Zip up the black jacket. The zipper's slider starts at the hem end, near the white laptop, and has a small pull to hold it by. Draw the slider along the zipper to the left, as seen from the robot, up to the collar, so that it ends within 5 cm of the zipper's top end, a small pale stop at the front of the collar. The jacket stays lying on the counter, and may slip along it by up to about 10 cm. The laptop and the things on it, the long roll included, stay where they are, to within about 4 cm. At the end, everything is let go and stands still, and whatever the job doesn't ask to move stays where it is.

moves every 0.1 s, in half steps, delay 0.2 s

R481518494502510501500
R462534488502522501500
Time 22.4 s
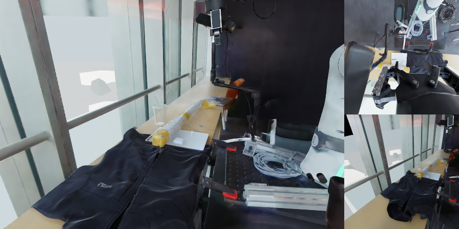C520 R545495430515599495473499404087e629423361

R448550484502528501500
R448550484502528501500
R456542486503524503500
R457544485503526503492
R456546486503530503492
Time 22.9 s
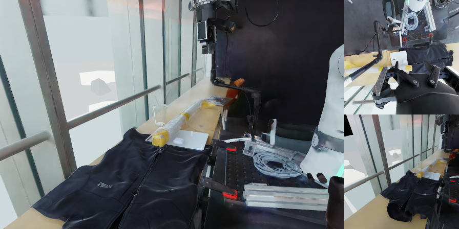C520 R534506427513599494453501412087e623422363

R457546489502526501494
R457548489502524501492
R455548488502528501491
R458546487504526501494
R460550488504524501492
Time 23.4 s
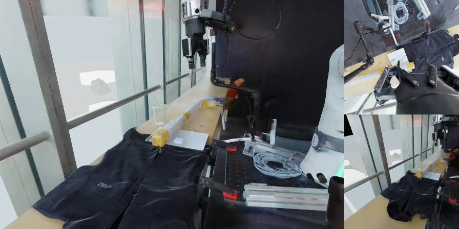C520 R524517424511599493434502425074e616422365

R459552490503528503492
R463550491501526502494
R461552492501524502492
R461552490504528501492
R465552491504526501494
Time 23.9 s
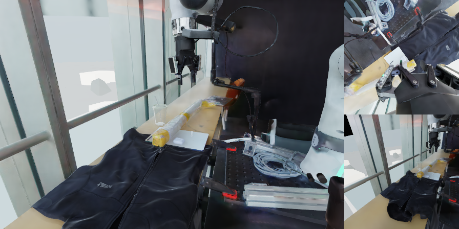C520 R514530421508599493418503443061e607423368

R465554491504524501491
R466554496503528503491
R466554494501526502494
R468558494502524501492
R468556496504528501492
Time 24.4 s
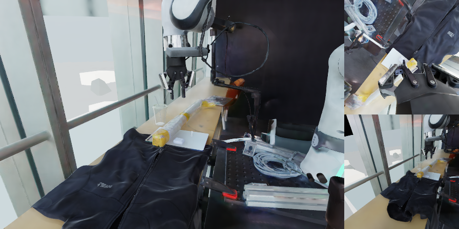C520 R505546419505600495406503467045e597426372

R468554496504526501492
R472558496503524503492
R473558500503528503494
R475556499502526501495
R475560499502524501500
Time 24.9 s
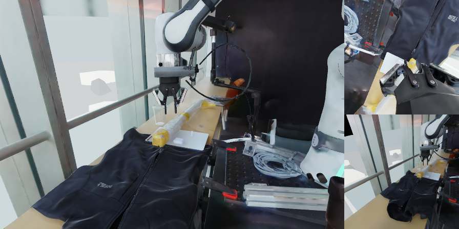C520 R498559418503600496401503488033e587430376

R474560503504528501500
R479558502503526503500
R479556500504524501500
R484546504502522501500
R486544504502518501500
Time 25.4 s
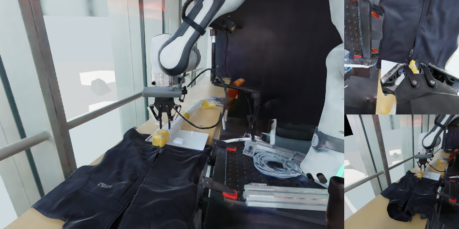C520 R492576417501600498401501515031e575437379

R486538504501516502500
R491520503501510502500
R493516502502508501500
R495516503500508500500
R495520503500508500500
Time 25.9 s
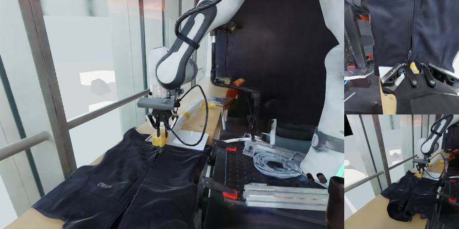C520 R490584418500600499403501526031e570442380

R495516503502506501500
R495512503502506501500
R496512501502506501500
R497514503502506501500
R497508503
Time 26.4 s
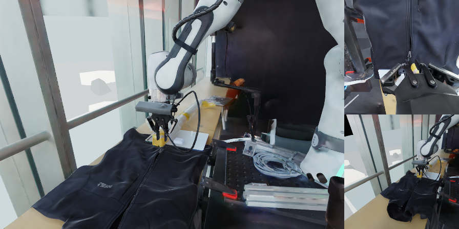C520 R489588418500600500405501532031e567444380

R496502501
hold
hold
hold
hold
